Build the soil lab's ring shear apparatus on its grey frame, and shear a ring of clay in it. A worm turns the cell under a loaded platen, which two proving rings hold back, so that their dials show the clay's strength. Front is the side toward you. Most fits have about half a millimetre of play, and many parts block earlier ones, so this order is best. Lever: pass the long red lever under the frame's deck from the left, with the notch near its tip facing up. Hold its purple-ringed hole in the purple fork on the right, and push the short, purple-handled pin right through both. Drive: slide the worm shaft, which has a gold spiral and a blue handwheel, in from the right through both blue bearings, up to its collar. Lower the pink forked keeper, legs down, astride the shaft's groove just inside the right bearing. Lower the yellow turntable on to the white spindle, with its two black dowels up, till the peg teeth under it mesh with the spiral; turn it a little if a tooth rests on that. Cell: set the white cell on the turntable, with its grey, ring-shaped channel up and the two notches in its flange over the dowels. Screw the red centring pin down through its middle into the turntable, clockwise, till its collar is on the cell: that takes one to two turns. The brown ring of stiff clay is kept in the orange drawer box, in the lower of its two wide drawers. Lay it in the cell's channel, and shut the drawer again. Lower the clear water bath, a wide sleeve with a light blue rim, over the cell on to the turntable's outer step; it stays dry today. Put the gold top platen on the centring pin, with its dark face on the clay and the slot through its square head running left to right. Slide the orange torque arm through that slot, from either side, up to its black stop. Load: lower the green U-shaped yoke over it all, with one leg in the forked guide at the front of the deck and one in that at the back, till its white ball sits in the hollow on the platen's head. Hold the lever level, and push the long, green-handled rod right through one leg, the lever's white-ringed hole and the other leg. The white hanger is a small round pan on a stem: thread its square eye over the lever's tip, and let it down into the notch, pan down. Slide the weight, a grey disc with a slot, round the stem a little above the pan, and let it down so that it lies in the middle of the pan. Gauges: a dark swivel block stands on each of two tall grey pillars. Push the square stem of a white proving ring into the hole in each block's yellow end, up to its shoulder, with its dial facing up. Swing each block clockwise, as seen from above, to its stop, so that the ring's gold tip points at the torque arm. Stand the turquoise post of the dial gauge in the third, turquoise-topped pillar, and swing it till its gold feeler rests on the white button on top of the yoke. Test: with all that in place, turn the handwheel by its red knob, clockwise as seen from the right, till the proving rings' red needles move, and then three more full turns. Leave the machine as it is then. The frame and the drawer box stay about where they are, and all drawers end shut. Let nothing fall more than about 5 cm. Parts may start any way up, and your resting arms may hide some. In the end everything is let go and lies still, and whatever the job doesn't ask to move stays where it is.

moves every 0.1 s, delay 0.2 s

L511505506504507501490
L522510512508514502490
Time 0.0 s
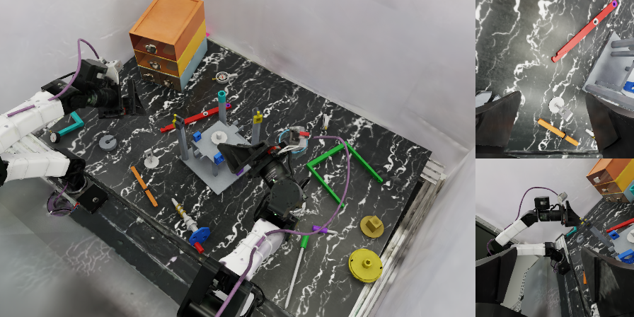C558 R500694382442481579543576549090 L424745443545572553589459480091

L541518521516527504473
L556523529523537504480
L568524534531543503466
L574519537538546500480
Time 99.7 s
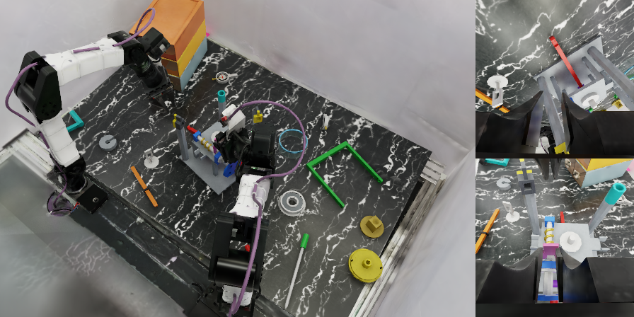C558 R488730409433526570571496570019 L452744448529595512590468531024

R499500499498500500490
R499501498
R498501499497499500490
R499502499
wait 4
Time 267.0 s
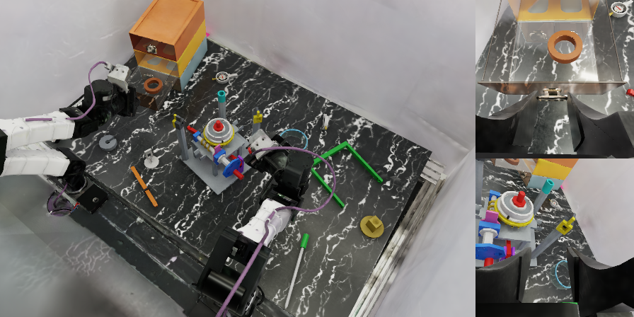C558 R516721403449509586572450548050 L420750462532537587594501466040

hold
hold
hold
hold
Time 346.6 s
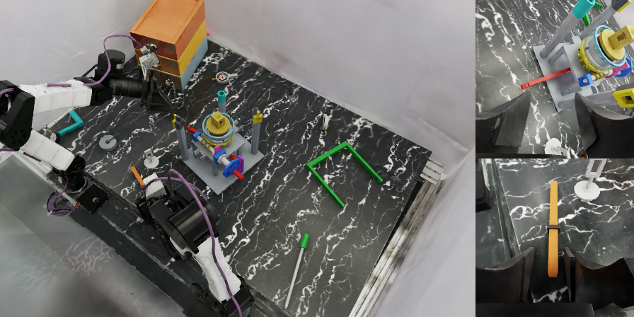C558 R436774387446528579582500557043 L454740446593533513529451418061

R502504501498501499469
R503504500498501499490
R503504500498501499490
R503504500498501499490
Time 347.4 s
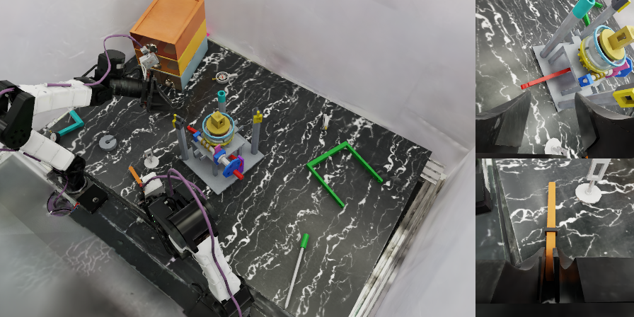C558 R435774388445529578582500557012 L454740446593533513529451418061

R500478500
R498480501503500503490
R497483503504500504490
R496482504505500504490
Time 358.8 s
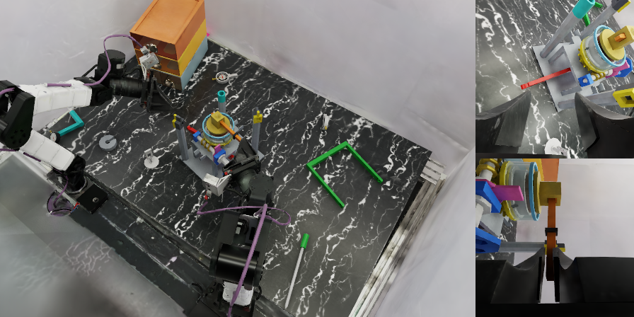C558 R503729406454500589499400500012 L454740446593533513529451418061

R486500515
R490500511
R492500509
R493500508
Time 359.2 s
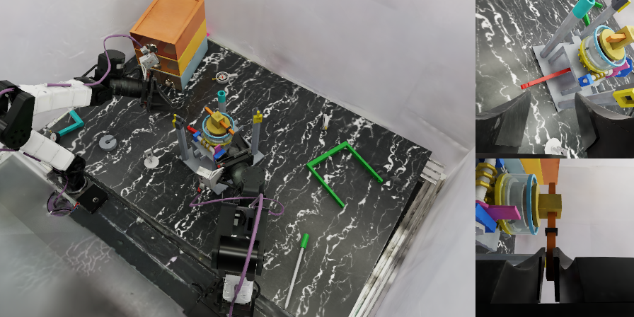C558 R498729411454500589500400499012 L454740446593533513529451418061

R492500509
R493500508
R494500507
R494500507
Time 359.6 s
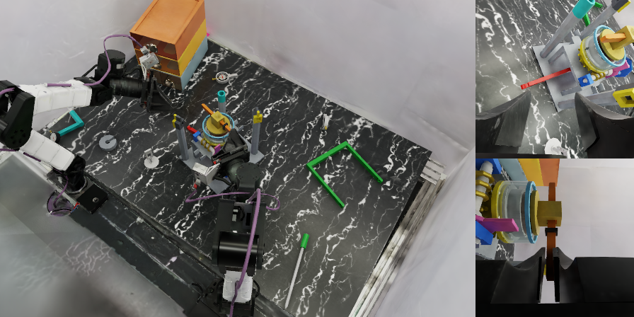C558 R496729414455500589500400499012 L454740446593533513529451418061

R494500508
R494501507
R497501504
R499501502
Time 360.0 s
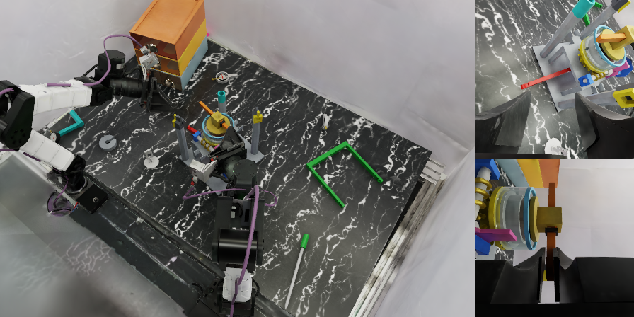C558 R494729416455500589500400499012 L454740446593533513529451418061

R498500501
R498500501
R498500501
hold
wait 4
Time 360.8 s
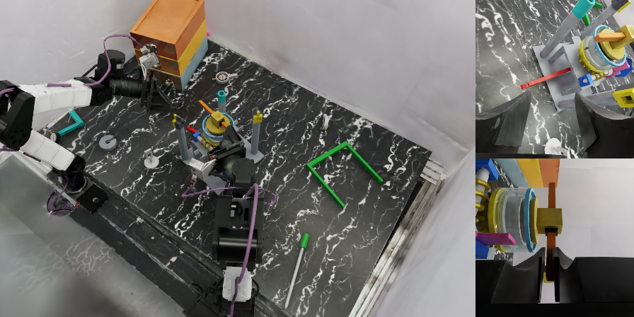C558 R494729416455500589500400499012 L454740446593533513529451418061

R499501500499500499516
R499501500499500500516
R499501500499500500515
R502502499
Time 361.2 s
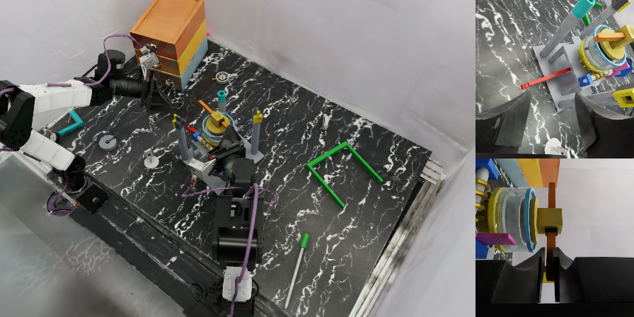C558 R493729417455500589499400499018 L454740446593533513529451418061

R504502499
R504501499
R503501499
R504501492
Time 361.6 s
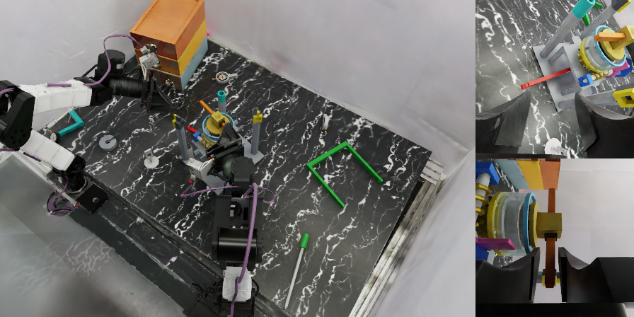C558 R492729417454500589499400500026 L454740446593533513529451418061

R505501486
R506501482
R507500480
R506497482
R505497484
R503498484
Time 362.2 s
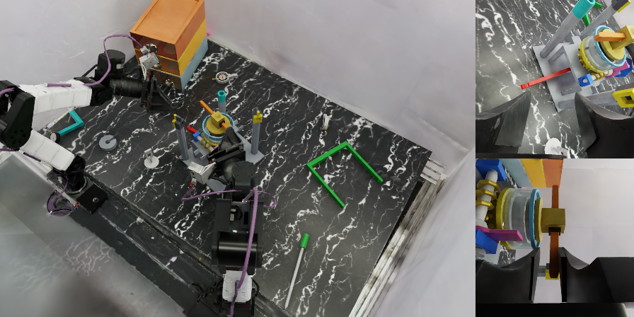C558 R494730414456501590499400501026 L454740446593533513529451418061

R504498484
R503498484
R502498487
R501498490
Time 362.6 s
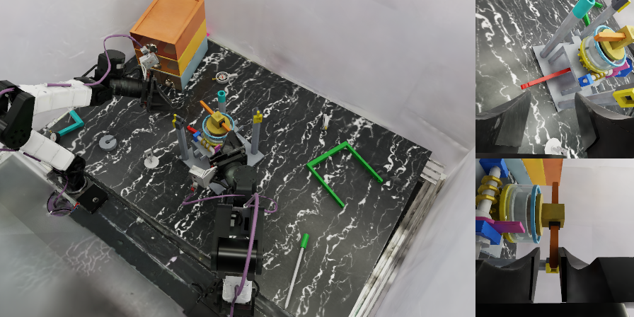C558 R495730411456502590499400501026 L454740446593533513529451418061

R500497492
R501497493
R501497493
R501497493
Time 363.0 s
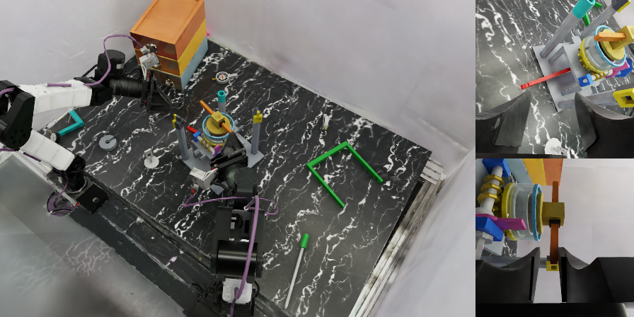C558 R495730410456502590499400501026 L454740446593533513529451418061

R501497494
R500496496
R499497499
hold
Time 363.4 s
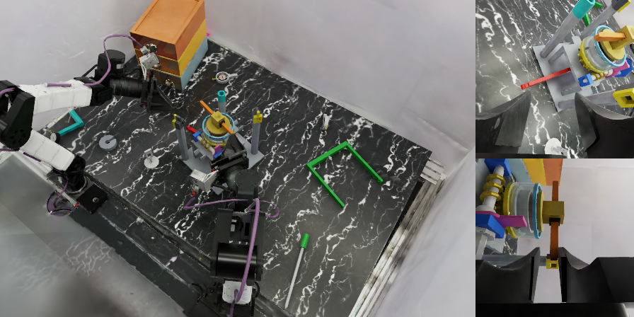C558 R496730408455501589499400501026 L454740446593533513529451418061

hold
hold
hold
hold
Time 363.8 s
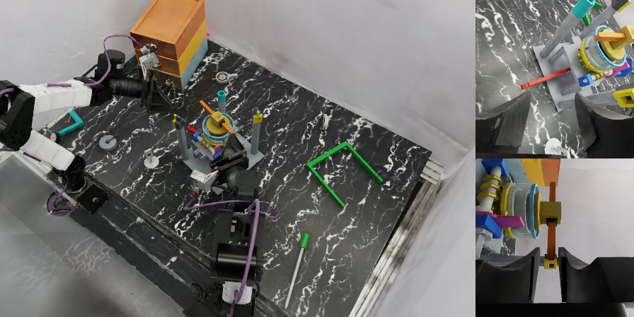C558 R496729408455500589498400500026 L454740446593533513529451418061

hold
R506501497
R512501493499501500500
R516501490499502501491
R516500489499501501491
R510501492499500501493
R507503498498499501482
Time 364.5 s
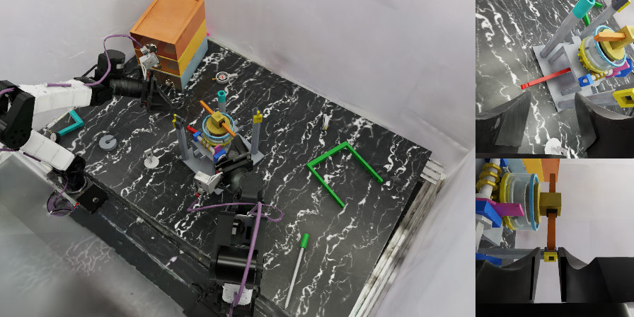C558 R499729406457500590498400499022 L454740446593533513529451418061

R504504503498499501482
R503503504498499501490
R502503504
R502503504
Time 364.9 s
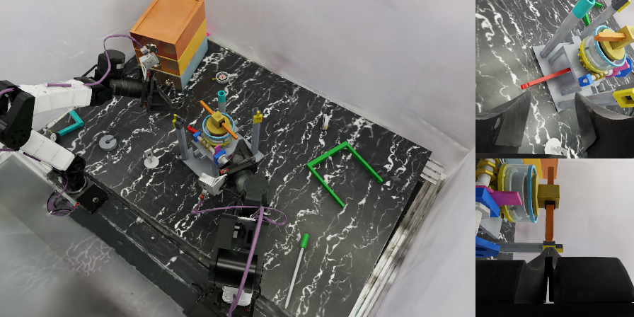C558 R502729405457500590499400499000 L454740446593533513529451418061

R500503506
R498503508
R497503510
R496503511
R497502511
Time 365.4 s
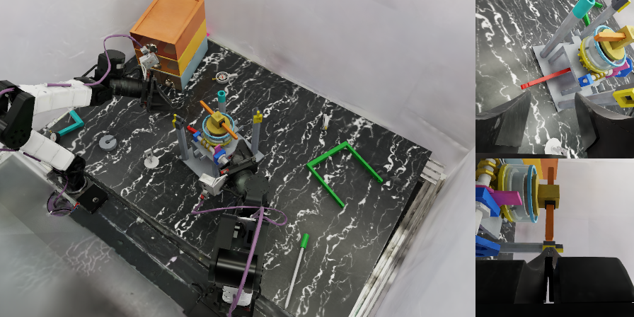C558 R502729405457500590499400499000 L454740446593533513529451418061

R496500512
R497500511
R499501510
R500501509
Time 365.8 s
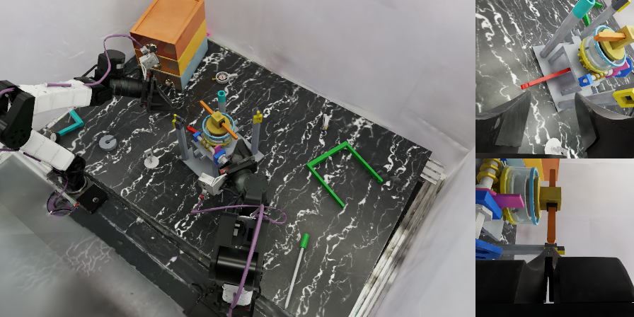C558 R501729406456500590499400500000 L454740446593533513529451418061

R500500508
R500500508
R500500508
R500501507
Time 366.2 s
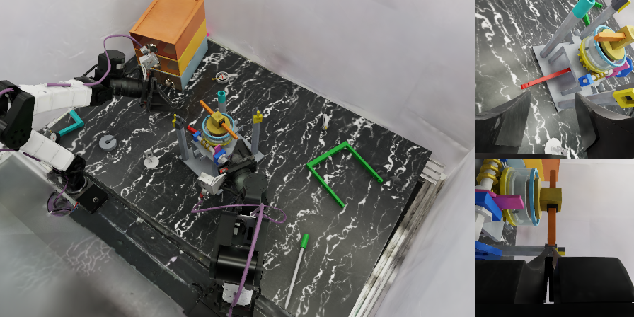C558 R501729406456500590499400500000 L454740446593533513529451418061

R500502505
R500503502
R499503501
R498503500
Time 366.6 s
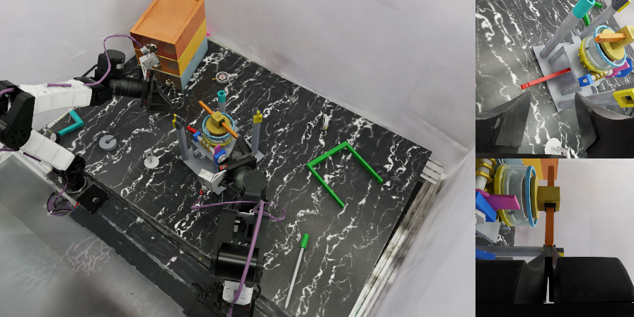C558 R501729408457500590499400499000 L454740446593533513529451418061

R498502500
R498501500
R498501500
R498501499
hold
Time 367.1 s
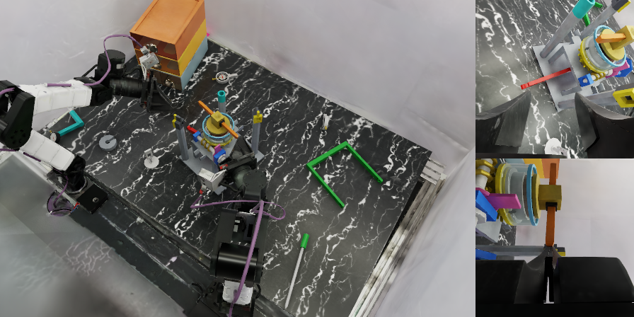C558 R501729408458500591499400500000 L454740446593533513529451418061

hold
R507501492500498500500
R514501485500496499500
R519503483498497502514
R522504483497498504506
R519507489493502509506
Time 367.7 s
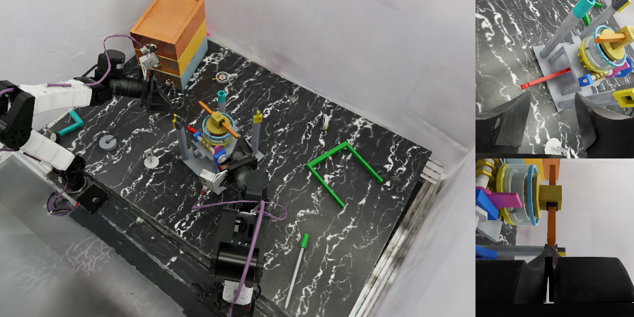C558 R503729408456501590500400501000 L454740446593533513529451418061

R519509495490506514500
R526514503485514522506
R536516508482521528506
R546516513481528533509
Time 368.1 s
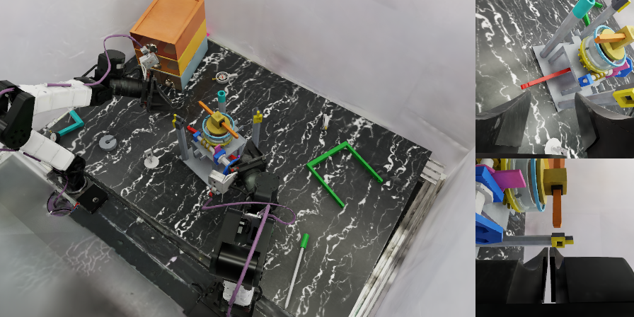C558 R508732406457504590508401508004 L454740446593533513529451418061

R552516515481532536506
R555521513482536538510
R556527510481538539506
R557531507482540540510
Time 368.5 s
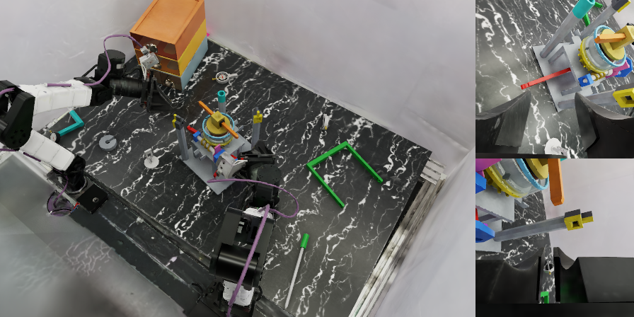C558 R516736411473511596539410521014 L454740446593533513529451418061

R556530505484541539506
R556527503488543538511
R557527501490545537507
R557526499493547536511
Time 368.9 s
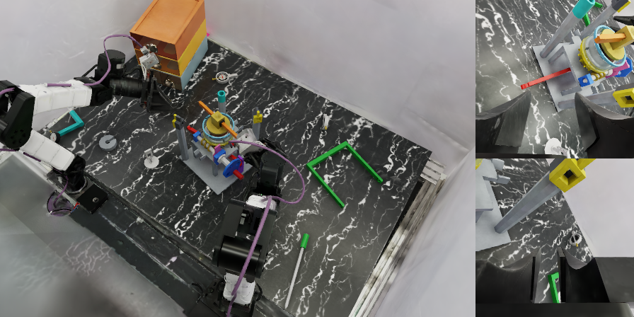C558 R528744416499524597574435517025 L454740446593533513529451418061

R557524498495549534506
R556522497499551531506
R556521496501552529500
R556520495504553526500
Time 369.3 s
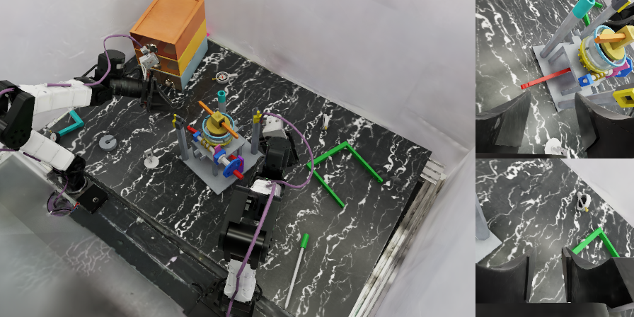C558 R541751419526538589592464488036 L454740446593533513529451418061

R557520495505553523500
R553516494507550518500
R549515492507546514500
R541511489507538509500
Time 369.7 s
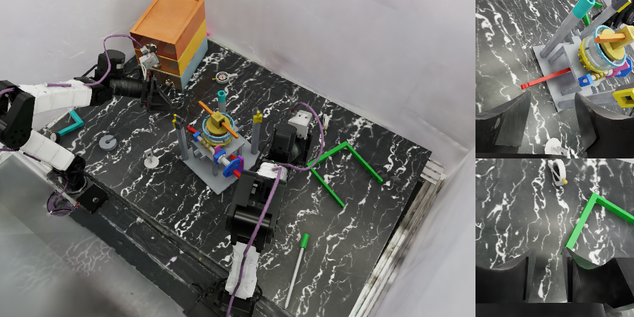C558 R553758422551548571584487448037 L454740446593533513529451418061

R536508488506531506500
R528503488504522502500
R523498489503515500500
R518496490502510498500
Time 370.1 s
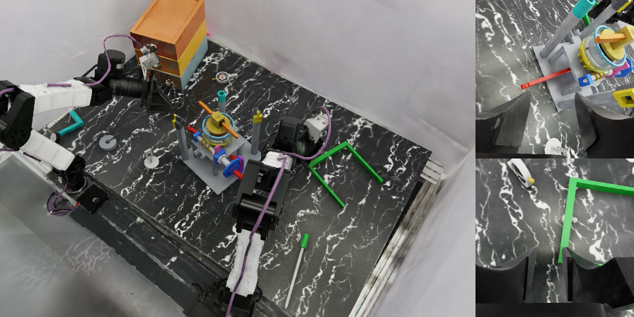C558 R561763422565552555565499424037 L454740446593533513529451418061

R517495492501508497500
R516494493501507497500
R516494493500506497500
R514495494500505497500
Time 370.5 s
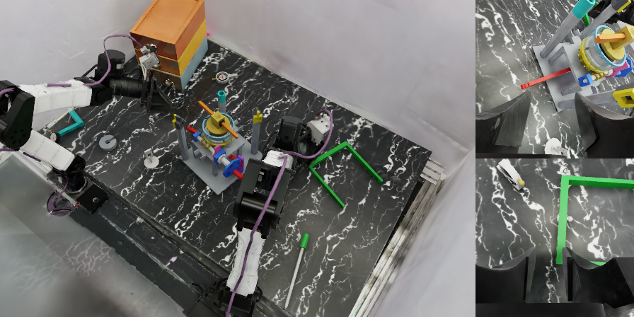C558 R563763421568552552560501420037 L454740446593533513529451418061

R510496496500503498500
R504499498
hold
hold
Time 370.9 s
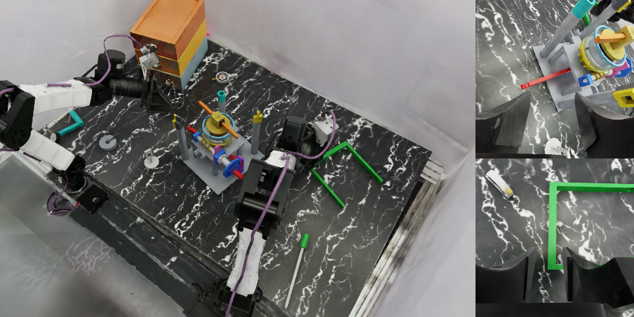C558 R566762420572550548555500417037 L454740446593533513529451418061

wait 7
R503509504500499500507
R508518506500500500507
R511526508499500500507
R513528508
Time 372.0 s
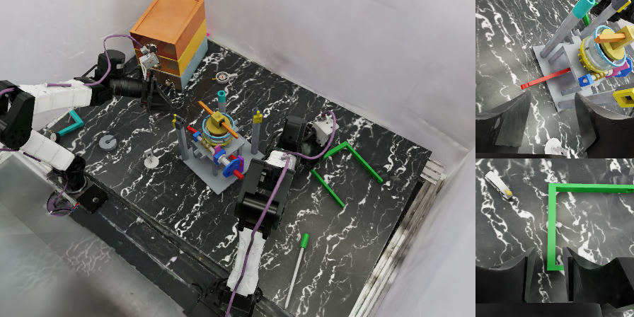C558 R567763420572550548555500417041 L454740446593533513529451418061

R514521508
R513514508
R510508509503499499500
R508506509503499500500
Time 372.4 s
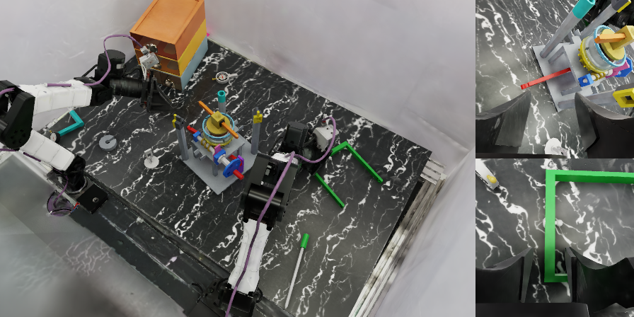C558 R569773421572552545554497416046 L454740446593533513529451418061

R506502507503498500500
R504502504
R503502501
R502502500
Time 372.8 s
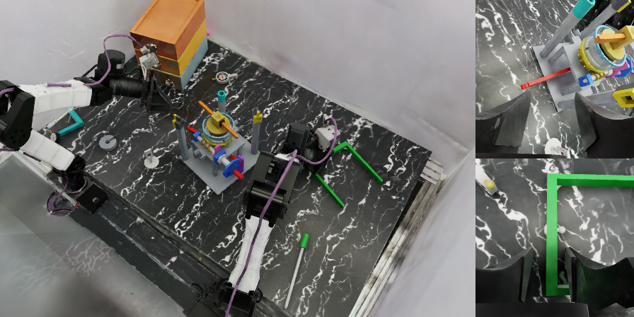C558 R571775423573550547555499416046 L454740446593533513529451418061

R501503500
R501503500
R501503499500500501460
R500502499500500501460
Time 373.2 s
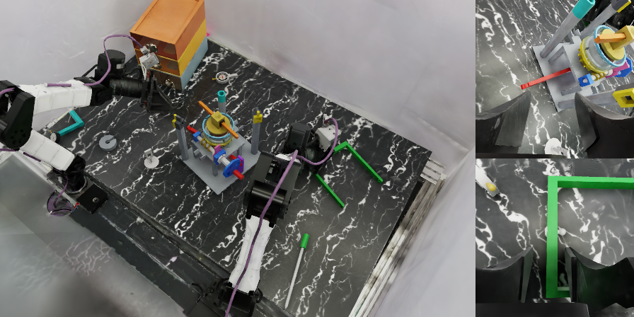C558 R572775423573550548555500417046 L454740446593533513529451418061

R499502499500500500466
R499502499499500501488
R499502499499500501488
R499502499499500501488
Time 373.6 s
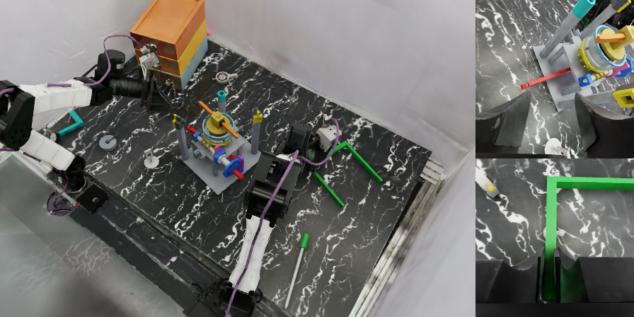C558 R572775424572550548555500417014 L454740446593533513529451418061

R499493499
R499485498
R499479498
R499473498
R499474498
R499475499
R500476500
